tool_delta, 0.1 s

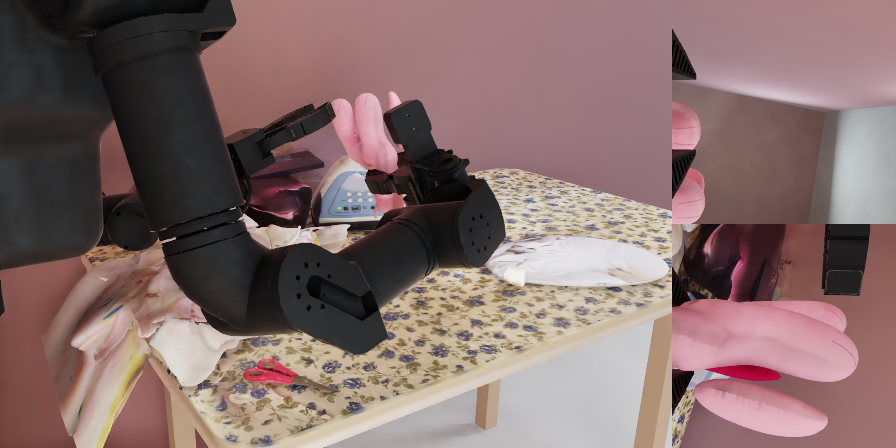R 83 259 1062, -31 12 94, 85 -40 34, 43. L -27 172 1091, 76 -32 57, 54 -18 -82, 51. Camera 455, 0 32 95, 100 0 0

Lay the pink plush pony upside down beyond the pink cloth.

R500500492500500500457 L514466491506487510501
